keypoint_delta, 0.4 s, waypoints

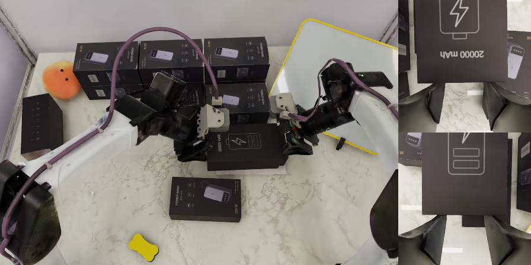R 184 705 343, -74 67 -3, -4 0 100, 50. L 0 711 335, 74 67 1, 3 -2 -100, 51. Camera 850, -2 89 47, 100 2 0

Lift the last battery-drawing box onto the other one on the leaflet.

R524517542489484492486484501 L554501544511487506518478496
